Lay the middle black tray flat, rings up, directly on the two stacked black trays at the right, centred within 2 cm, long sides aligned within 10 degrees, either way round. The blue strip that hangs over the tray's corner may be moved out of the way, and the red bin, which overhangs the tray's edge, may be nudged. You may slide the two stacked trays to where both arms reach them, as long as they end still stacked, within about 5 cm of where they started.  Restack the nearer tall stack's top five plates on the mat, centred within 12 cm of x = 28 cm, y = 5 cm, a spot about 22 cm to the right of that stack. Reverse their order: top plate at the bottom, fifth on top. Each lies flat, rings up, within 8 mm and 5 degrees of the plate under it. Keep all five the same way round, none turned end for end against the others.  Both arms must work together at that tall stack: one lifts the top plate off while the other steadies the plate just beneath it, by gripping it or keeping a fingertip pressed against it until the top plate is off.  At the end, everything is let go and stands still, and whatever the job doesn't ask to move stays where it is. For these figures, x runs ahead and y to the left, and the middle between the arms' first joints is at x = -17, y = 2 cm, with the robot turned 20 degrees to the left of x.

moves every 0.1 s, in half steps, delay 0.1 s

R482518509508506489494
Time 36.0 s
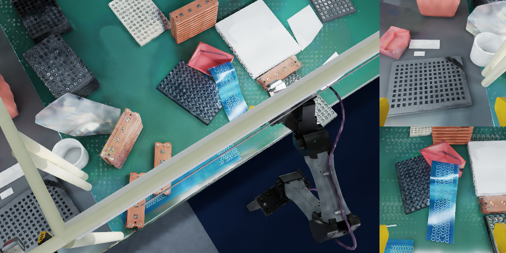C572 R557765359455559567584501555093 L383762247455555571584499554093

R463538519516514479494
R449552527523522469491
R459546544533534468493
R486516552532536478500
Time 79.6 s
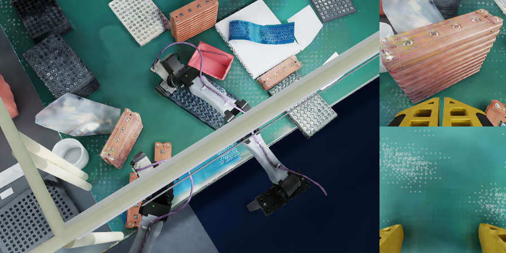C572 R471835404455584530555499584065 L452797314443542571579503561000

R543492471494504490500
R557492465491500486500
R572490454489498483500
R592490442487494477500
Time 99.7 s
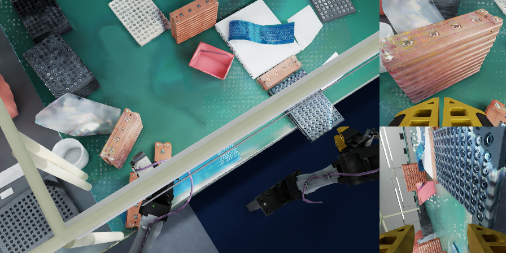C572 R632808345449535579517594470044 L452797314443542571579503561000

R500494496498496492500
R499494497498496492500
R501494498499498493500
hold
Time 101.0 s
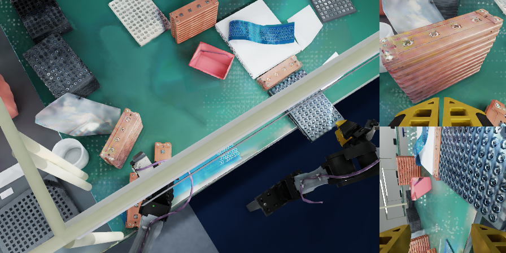C572 R628799348448542575534590473052 L452797314443542571579503561000

R485448549516496488500
R481454553520492488505
R476460562522486484505
R475464564524484485500
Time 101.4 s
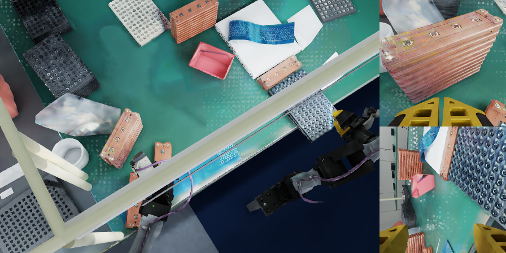C572 R623791355446543572543588479057 L452797314443542571579503561000

R466466568528480481500
R462468572531476480500
R469476563526480485500
R465478565529476484505
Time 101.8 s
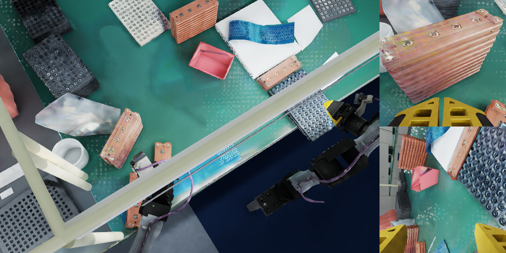C572 R615788363440543567553585492058 L452797314443542571579503561000

R462480568532474483505
R471482559528480485500
R459484564530474486500
R456486565532472487500
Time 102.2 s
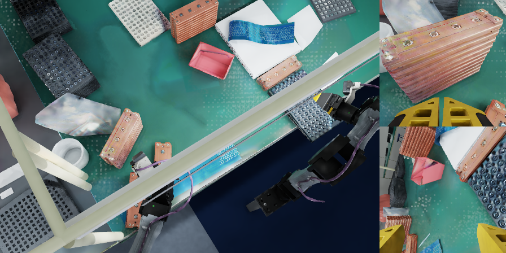C572 R608786370434544561559580507063 L452797314443542571579503561000

R465486558531478489500
R455490560532474492505
R448494560532470492505
R454494557531474494500
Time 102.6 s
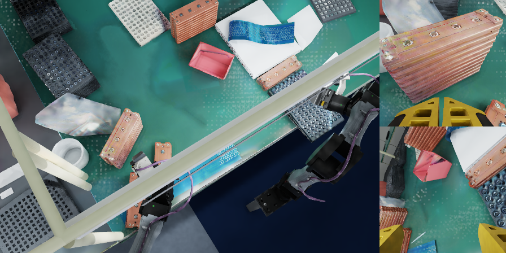C572 R600785375429544555563575522066 L452797314443542571579503561000

R443494556533470493500
R438496553534470495500
R444496550534472495500
R433496550533470497505
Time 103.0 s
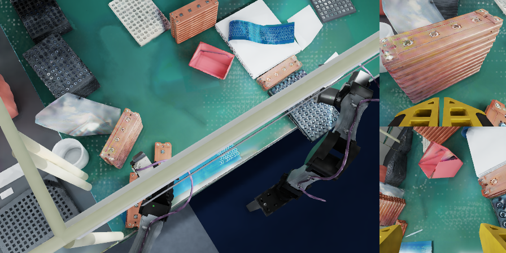C572 R589784380423543547562569538067 L452797314443542571579503561000

R430494551536470496505
R434494549535472498500
R428492550537470499500
R426492549536470501500
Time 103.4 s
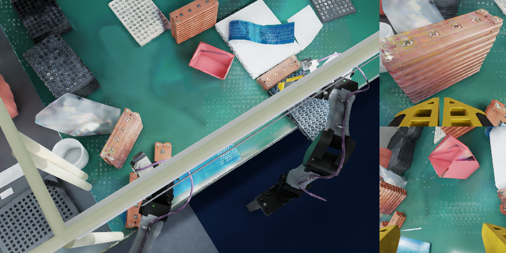C572 R578784383418542539557563553071 L452797314443542571579503561000

R427492547533470502500
R422492545535468503505
R418492543537468504505
R416492539536468505500
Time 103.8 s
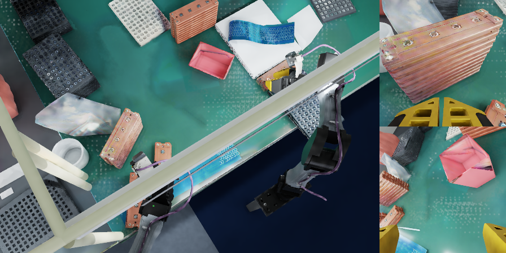C572 R566783386414541530550555567075 L452797314443542571579503561000

R411492536535468507500
R409490535535468507500
R404490535536468508500
R403492534536468510505
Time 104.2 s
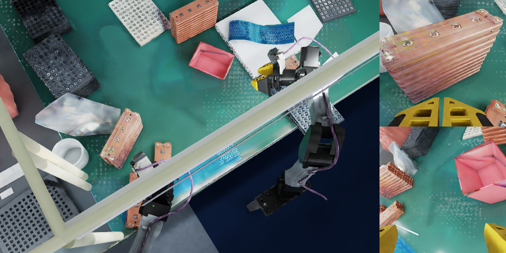C572 R552783388410539520539548579076 L452797314443542571579503561000

R402492532535468512505
R401492529534468513500
R427492527527476512500
R425492526527476512500
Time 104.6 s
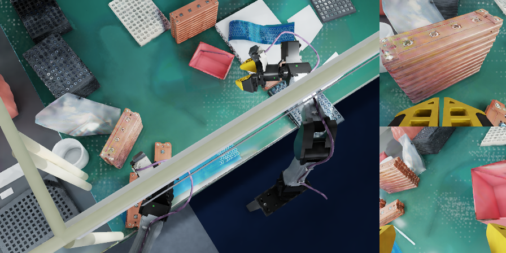C572 R537782389408537509524538589080 L452797314443542571579503561000

R419492525529474513500
R405492526532470512500
R418496518527472512500
R419496516527474514505
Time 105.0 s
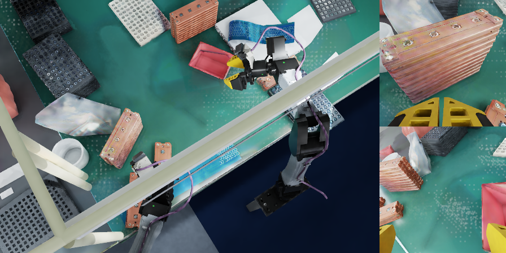C572 R527782390407536503515532594080 L452797314443542571579503561000

R416496512527474514505
R403496512528470515500
R416498510524474515500
R416500505524474515500
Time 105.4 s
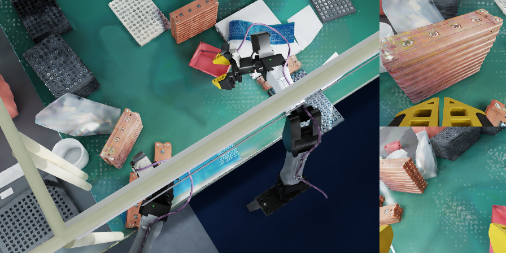C572 R515781390406534496504524597085 L452797314443542571579503561000

R415500502523474517500
R402498502525472518500
R417500499521476516500
R415502493520476517505
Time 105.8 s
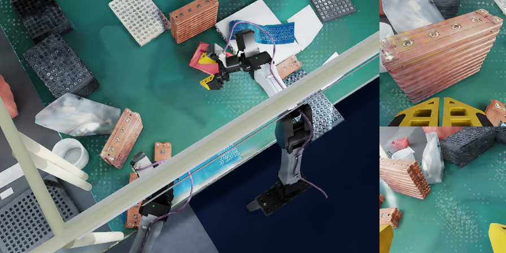C572 R502780388406533487492516598085 L452797314443542571579503561000

R412502494520476517505
R402500493521474520500
R415504493517476518500
R415504489517476518500
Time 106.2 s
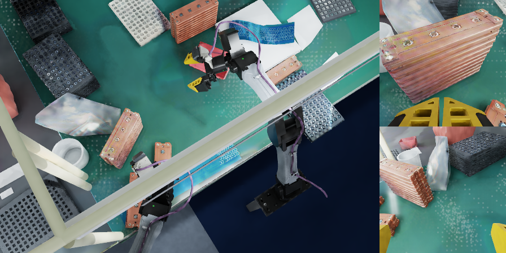C572 R492780386407531481484511598089 L452797314443542571579503561000

R413502490517476518500
R402502489521474520500
R416506487517476518500
R415512480516474517500
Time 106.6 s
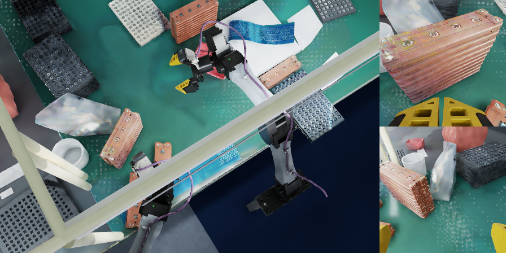C572 R479779383408529473473503596089 L452797314443542571579503561000

R416514478514474516500
R409516472515472515500
R426522470508476511500
R431530455504476509500
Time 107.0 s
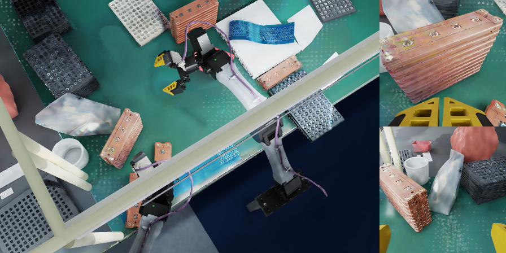C572 R467777380409526467464493593089 L452797314443542571579503561000

R433536447501476507500
R424538442502474508500
R435534452502478508500
R440540443499478506500 L489508508
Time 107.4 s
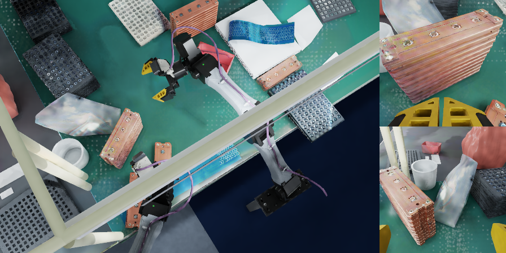C572 R460778374412526460457492590089 L452797314443542571579503561000

R445544441497478505500 L476516515
R438544433497476505500 L468524522
R449542450497480505500 L475524521
R451546447495480504500 L479528523
